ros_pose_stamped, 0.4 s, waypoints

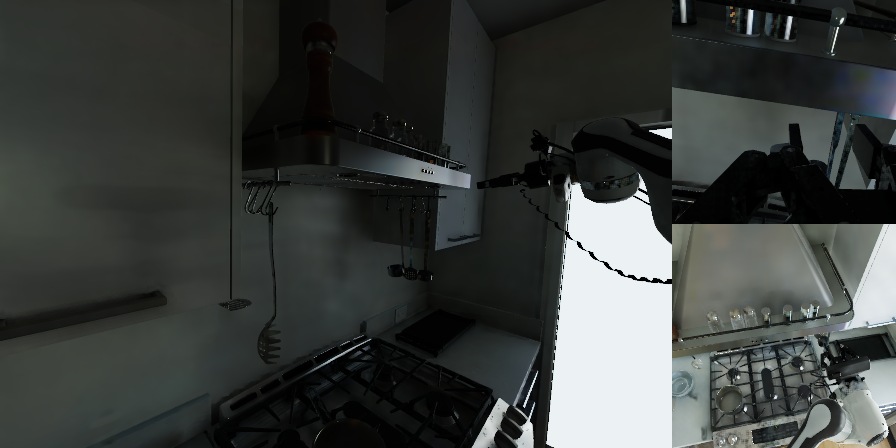R 531 -104 758, 93 33 -18, 36 -92 14, 43. Camera -15 687 691, 89 -46 -8, -45 -89 3
pose: {position: {x: 0.5307, y: -0.1037, z: 0.7577}, orientation: {x: -0.745, y: -0.183, z: -0.638, w: 0.066}}
gripper: {position: 0.0431}

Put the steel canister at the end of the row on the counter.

pose: {position: {x: 0.5501, y: -0.0451, z: 0.8762}, orientation: {x: -0.743, y: -0.122, z: -0.649, w: 0.108}}
gripper: {position: 0.0433}
